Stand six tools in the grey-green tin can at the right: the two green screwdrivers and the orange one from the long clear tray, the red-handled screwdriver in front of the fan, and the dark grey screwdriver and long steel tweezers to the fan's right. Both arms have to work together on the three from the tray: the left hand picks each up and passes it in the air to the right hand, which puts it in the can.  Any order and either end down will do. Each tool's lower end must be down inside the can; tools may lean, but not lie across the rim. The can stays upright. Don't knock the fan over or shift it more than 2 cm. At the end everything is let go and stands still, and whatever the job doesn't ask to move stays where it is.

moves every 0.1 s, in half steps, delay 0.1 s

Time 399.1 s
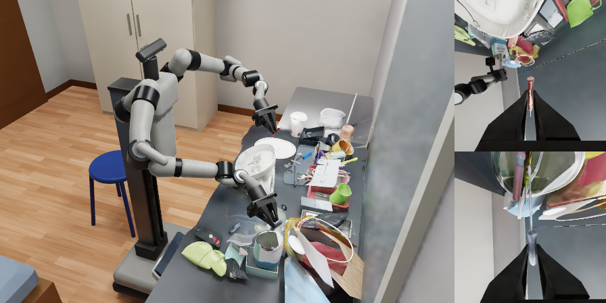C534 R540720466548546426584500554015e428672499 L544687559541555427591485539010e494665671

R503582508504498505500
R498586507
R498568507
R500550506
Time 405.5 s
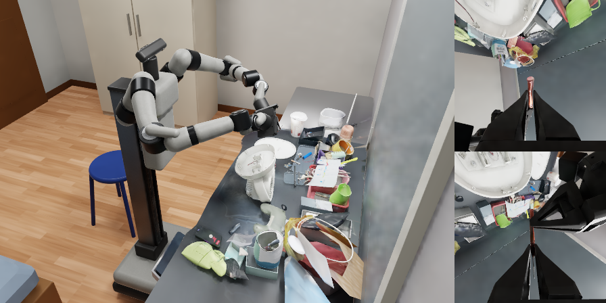C534 R547678553558560555500433574007e440658503 L544687560541555427591485539010e494665672

hold
hold
L499500498500500500518
L499500498500500500518
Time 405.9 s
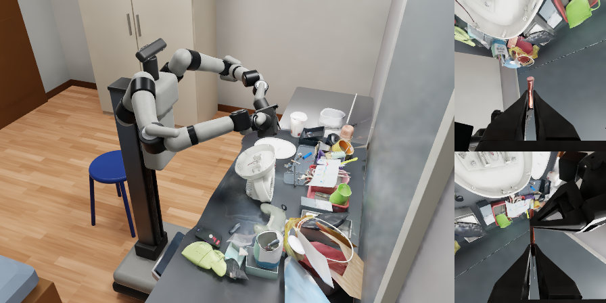C534 R547678553558560555500433574007e440658503 L544687559541555427591485539013e494665672

L500500500499500498512
R502500495 L503502503
R502502495 L503500503
L503502503
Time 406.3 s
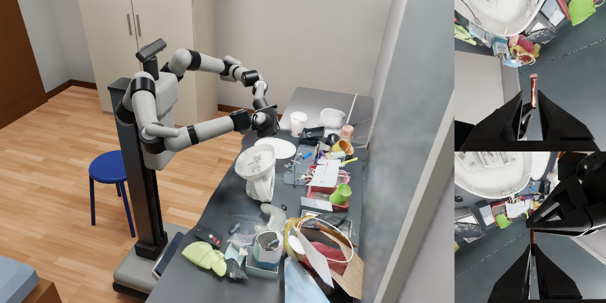C534 R547678554558560555500433574007e440658503 L543686558540555426591485538026e494665671

L503502503
L495490517
L488478532
R500500475497506503500 L478464552
R497500448492514507500 L480452569
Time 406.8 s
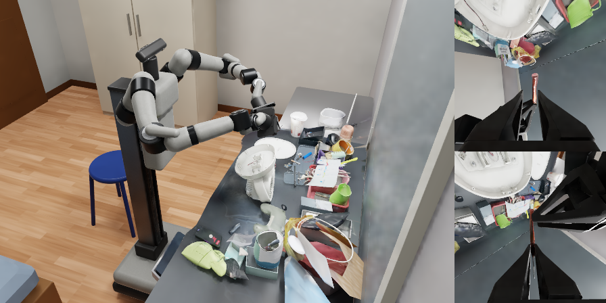C534 R547678553558560554500433574007e439657503 L541684562540555427591485538026e492662675

R494506405485528512500 L484456582
R492510374481536513500 L489466589e431418564
R490526362480540515500 L496478573e438426547
R487538365480540515500 L498482556
